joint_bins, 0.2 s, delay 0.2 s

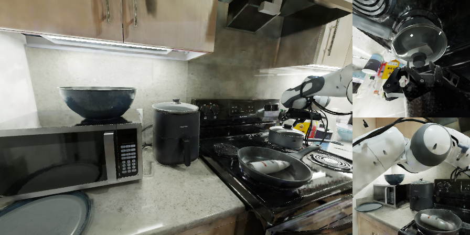R joints -38 51 -7 -61 8 144 -3, 668 -599 143, 39 -34 -86, 66 75 0, 69. Camera 158 442 386, 88 -41 -24, -41 -91 3

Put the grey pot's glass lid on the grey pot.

131 105 126 98 128 135 127 198
